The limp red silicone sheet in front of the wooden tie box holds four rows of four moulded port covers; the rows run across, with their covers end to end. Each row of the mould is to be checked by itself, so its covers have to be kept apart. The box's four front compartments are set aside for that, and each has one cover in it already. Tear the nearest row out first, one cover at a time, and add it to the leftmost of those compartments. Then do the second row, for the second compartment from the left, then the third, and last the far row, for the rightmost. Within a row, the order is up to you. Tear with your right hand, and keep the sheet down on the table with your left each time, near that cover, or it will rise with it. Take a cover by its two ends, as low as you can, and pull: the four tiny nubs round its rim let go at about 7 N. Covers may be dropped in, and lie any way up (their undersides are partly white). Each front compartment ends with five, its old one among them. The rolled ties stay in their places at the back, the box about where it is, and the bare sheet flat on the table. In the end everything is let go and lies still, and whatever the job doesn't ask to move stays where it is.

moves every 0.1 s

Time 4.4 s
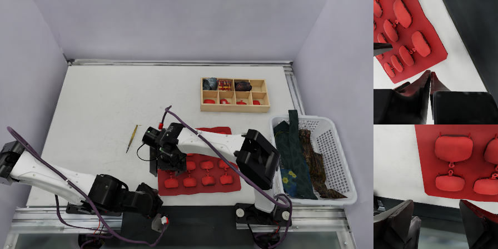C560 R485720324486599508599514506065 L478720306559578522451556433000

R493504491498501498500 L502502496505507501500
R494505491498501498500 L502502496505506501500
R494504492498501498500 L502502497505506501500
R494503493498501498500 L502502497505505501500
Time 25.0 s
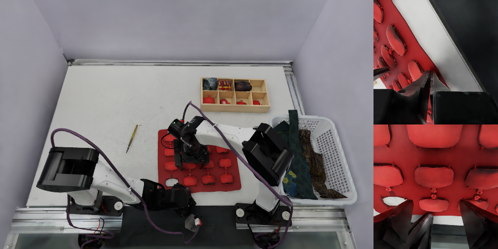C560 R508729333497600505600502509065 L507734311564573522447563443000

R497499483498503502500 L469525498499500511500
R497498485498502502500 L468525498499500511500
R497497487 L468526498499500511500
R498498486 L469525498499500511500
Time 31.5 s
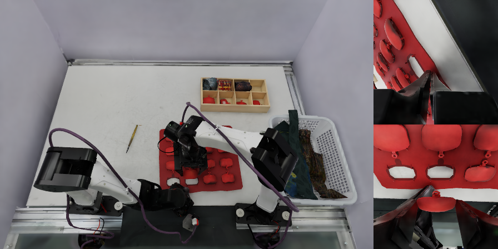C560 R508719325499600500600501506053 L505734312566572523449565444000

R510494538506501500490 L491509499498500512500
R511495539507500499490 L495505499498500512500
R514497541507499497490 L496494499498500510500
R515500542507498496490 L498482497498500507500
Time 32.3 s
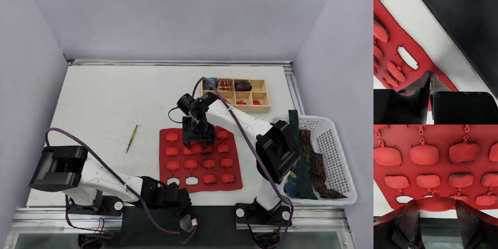C560 R514713350497599513600503501053 L499733311550584521436552444000

R514506549508498496490 L520474501500499491500
R514506550508498496490 L522473502500499489500
R513507550508498497490 L525472501500499488500
R511508553508499497490 L526472502501499487500
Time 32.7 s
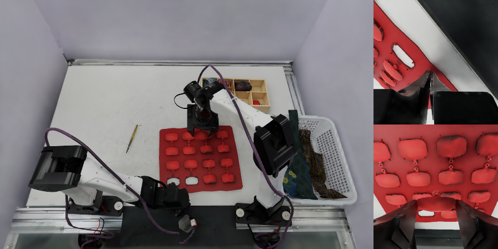C560 R518712362498598518600502500053 L498733311548585521435550444000

R512509554508499497490 L527472502501499487500
R511510553508499497490 L527472502501499487500
R512510553509499497490 L529474502501499488500
R512510554509499497490 L526482503501499491500
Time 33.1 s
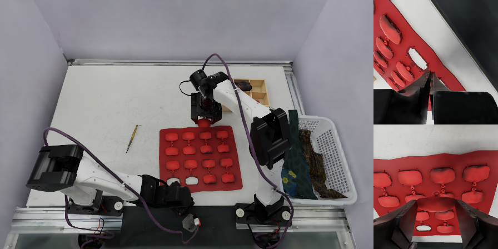C560 R522712377499597525600502499053 L504728310554581520439555443000

R511510554509499497490 L521491504501499494500
R511511555509499498490 L526500506
R512512555508499498490 L534505507501500500500
R512512554508499498490 L542506507
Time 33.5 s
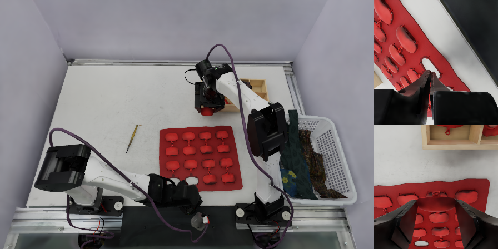C560 R526712391499595531600502498053 L511727311556580521441556442000

R512512555507499497490 L542505506
R511513554507499497490 L539505506501503499500
R511513549506499497490 L529510504501503499500
R512515542504499497490 L521514504501503500500
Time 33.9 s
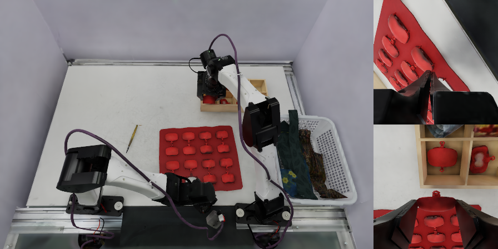C560 R528712405498593537600503497053 L522727312557580521442557442000

R511514533502499497490 L512518502502503500500
R509514526501499496490 L508519501
R506514515500499496514 L507517502
R504514507499499497513 L505517502
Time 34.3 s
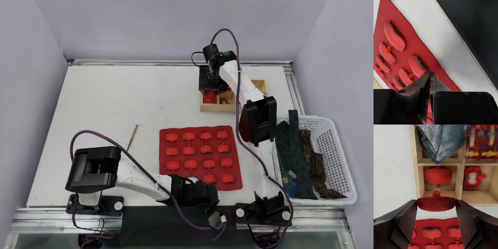C560 R531713413499592540600503497059 L525731312557579521441557443000

R504514503499499497512 L501518501
R504513504499499497500 L498520501
R504513504500499497500 L493521501
R503513504 L489523501
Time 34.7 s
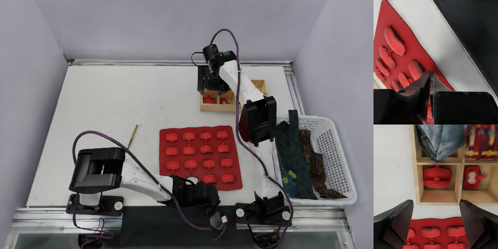C560 R531713413499592540600502498065 L526733312559578521442559443000

R503510502 L485523500501501503500
R503509500 L484523500
R501503488499500499500 L483523499501501503500
R500497477 L479525499501501504500
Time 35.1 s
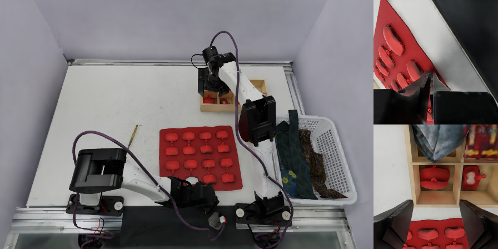C560 R532717411501593537600499499065 L526734313562575521445561443000

R498491466498499500500 L475528498500501506500
R496479462500500502500 L472530497500502508500
R491473462502499503500 L471531497500502510500
R489479459501499504500 L469532497500502511500
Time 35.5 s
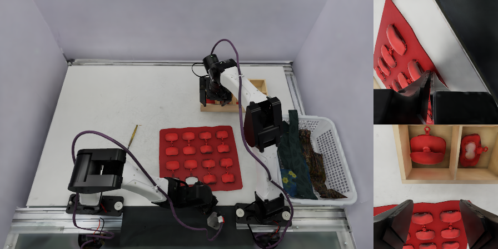C560 R533716399502595531600497500065 L526734313566572521448564443000

R489488457499500504500 L470532497500501512500
R490495456498500504500 L470532497500501513500
R489498456498500505500 L470532497500501514500
R488498455498500505500 L469532499500501514500
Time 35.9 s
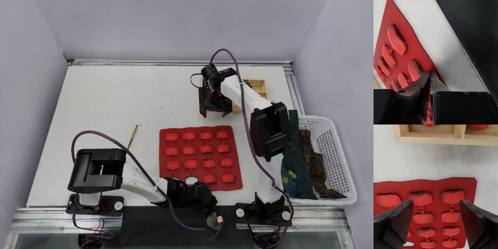C560 R533717385503597526600497503065 L526734313566572521449565443000

R488498456498500506500 L469532499500501514500
R488498457498501506500 L469532499500501514500
R488501456497501506500 L469532498500501514500
R489502455497501505500 L470532497500501514500
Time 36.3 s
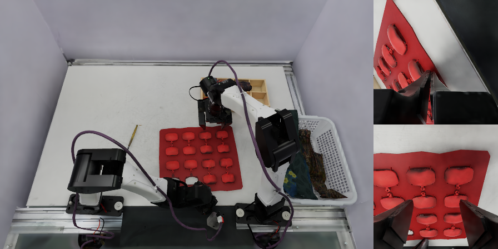C560 R531719371501598521600498504065 L526734313566572521449565443000

R489503454496501505500 L470532497500501514500
R489504454496501505500 L470532498500501514500
R490504455496501505500 L469532499500501514500
R490505454496501505500 L469532499500501514500
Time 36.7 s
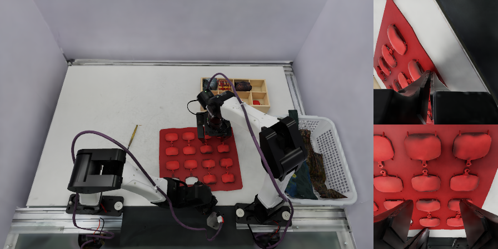C560 R530721358500599516600499506065 L526734313566572521449565443000

R490505453496501505500 L469532498500501514500
R490506453495501505500 L470532497500501514500
R491508453495501505500 L470532497500501514500
R492510456494501504500 L469532498500501514500
